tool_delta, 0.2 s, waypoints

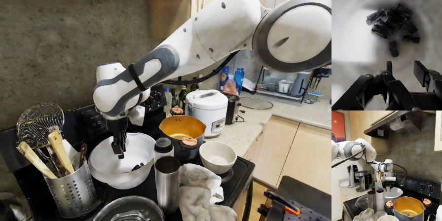R -185 423 513, 0 100 0, 8 0 -100, 34. Camera 542, -1 42 91, 100 2 0

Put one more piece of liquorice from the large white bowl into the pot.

R495498539501500487499
